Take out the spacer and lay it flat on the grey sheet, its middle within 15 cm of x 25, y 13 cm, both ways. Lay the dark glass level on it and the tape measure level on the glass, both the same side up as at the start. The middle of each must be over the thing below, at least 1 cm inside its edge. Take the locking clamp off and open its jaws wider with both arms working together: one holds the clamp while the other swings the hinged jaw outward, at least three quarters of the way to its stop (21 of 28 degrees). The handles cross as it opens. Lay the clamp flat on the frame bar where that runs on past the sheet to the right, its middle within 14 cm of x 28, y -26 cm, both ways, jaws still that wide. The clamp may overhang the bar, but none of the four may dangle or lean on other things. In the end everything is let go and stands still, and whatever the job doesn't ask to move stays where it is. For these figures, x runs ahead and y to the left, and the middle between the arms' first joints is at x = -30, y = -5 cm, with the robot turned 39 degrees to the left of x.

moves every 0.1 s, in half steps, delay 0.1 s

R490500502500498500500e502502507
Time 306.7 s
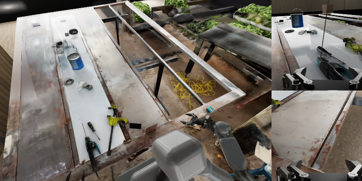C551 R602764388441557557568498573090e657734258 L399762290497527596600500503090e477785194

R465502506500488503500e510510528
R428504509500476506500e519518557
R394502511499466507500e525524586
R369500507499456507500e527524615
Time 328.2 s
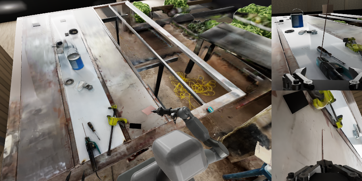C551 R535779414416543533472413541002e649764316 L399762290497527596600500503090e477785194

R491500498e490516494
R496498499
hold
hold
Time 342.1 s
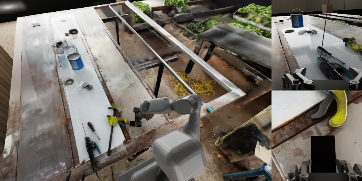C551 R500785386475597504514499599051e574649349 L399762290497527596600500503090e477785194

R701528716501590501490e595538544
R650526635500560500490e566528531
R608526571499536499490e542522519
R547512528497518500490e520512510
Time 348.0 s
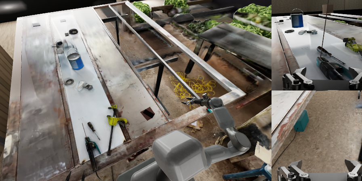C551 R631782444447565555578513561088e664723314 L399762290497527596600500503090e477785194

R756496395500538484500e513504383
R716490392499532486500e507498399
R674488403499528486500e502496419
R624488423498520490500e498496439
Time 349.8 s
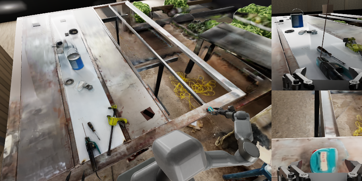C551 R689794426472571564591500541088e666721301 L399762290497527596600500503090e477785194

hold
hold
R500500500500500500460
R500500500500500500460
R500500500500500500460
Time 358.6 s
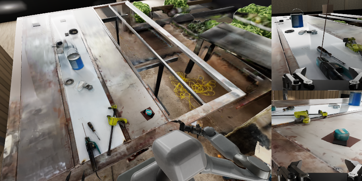C551 R580784375412528539538491592088e664715272 L399762290497527596600500503090e477785194

R536454438515526522500e459482386
R530460451514522518500e460484409
R522468466509516511500e468488434
R513480482506510505500e479492460
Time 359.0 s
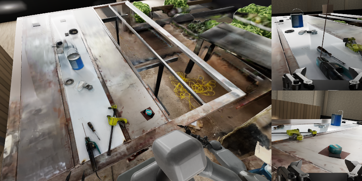C551 R585776365416513553552488585088e658713254 L399762290497527596600500503090e477785194

R507490493503506503500e491496484
hold
hold
hold
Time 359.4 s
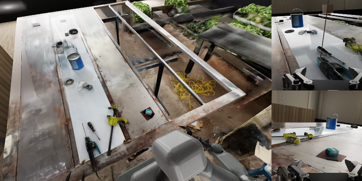C551 R585775364417511555554487583088e655712249 L399762290497527596600500503090e477785194

hold
R503508500499502499500e499502499
R508534499496510499500e494510489
R517566496491518498500e487522478
R521596489487526497500e478536464
R519620482484532497500e470546455
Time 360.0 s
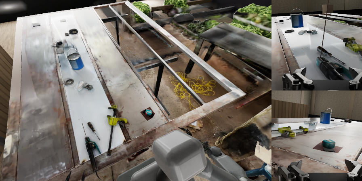C551 R588787363425517564563490577088e653716245 L399762290497527596600500503090e477785194

R507632468483536498500e463554451
R487636457483536498500e456560450
R461632447484534500500e450566451
R436618446487530502500e445572454
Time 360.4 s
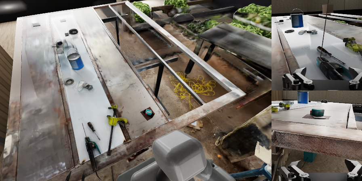C551 R587811356441526576578494562088e646725237 L399762290497527596600500503090e477785194

R410598447490526505500e441574458
R394572451495524506500e440572465
R384544459499520507500e443564471
R385522467501514508500e446558476
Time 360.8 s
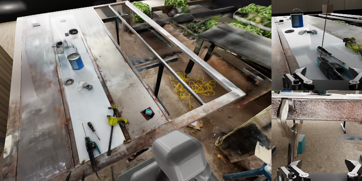C551 R567830344457530585589497546088e635740229 L399762290497527596600500503090e477785194

R398506476501510508500e454548483
R421496486502508507500e464536489
R453494493502506504500e478522494
R480500498e489510498
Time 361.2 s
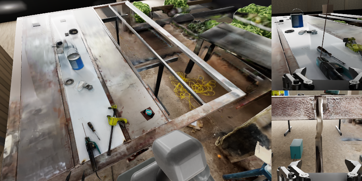C551 R551830341461527588591500541088e628747227 L399762290497527596600500503090e477785194

R496502499
hold
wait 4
R487514526e495530512
R460534585e480590538
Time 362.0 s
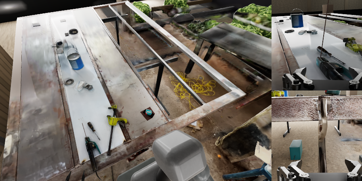C551 R550832342461528588592500540088e625753229 L399762290497527596600500503090e477785194

R433534636e464632565
R438514627506500502500e464614565
R467494570506500502500e482556535
R491496522
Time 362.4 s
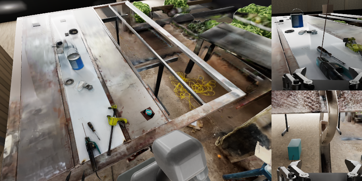C551 R540837362461527588592500540088e621768236 L399762290497527596600500503090e477785194

hold
hold
hold
R500500500500500500460
R500500500500500500460
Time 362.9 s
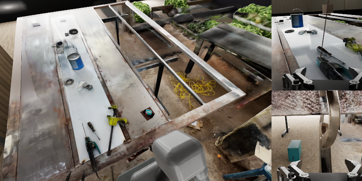C551 R540837362461527588592500540078e620769237 L399762290497527596600500503090e477785194

R500500500500500500460
R500500500500500500460
R500500500500500500460
R500500500500500500466
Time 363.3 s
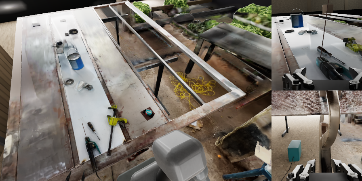C551 R540837363461527588592500540020e621769237 L399762290497527596600500503090e477785194

R499500499500498500481
R499500499499500501481
R499500499499500501481
hold
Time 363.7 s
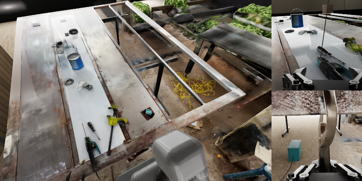C551 R540837363461527588591500541020e621769237 L399762290497527596600500503090e477785194

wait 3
R499504499
R500508497
R500512497
R500514497e512506513
R501516496e512506513
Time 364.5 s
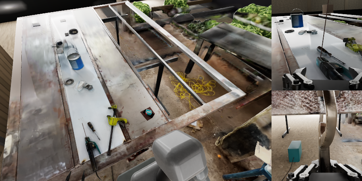C551 R540837363461526588591501540020e621769238 L399762290497527596600500503090e477785194

R500518494
R500518494
R505514497501500499483
R500490506504500501484
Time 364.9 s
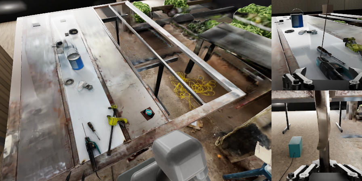C551 R541844360461530587591500541017e622770239 L399762290497527596600500503090e477785194

R498480511506500502484
R498478511
R498478511
R498480511
R498480511
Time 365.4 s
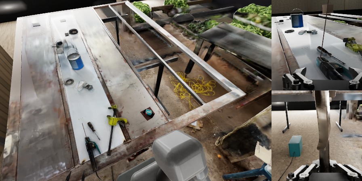C551 R541843360461529587591500541017e622770239 L399762290497527596600500503090e477785194

R498482509
R498488506
R499494504
hold
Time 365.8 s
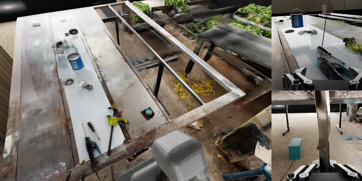C551 R540841361460527588591500541017e622771240 L399762290497527596600500503090e477785194

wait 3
R500524500e492512506
R499566504e478532518
R497584503e473538521
R497552500e484522512
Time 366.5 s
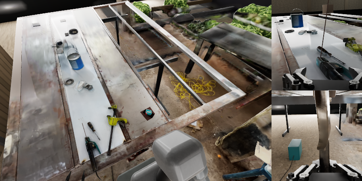C551 R540851362461527588591500541017e620774242 L399762290497527596600500503090e477785194

R497514500
hold
R500504497
R500504497
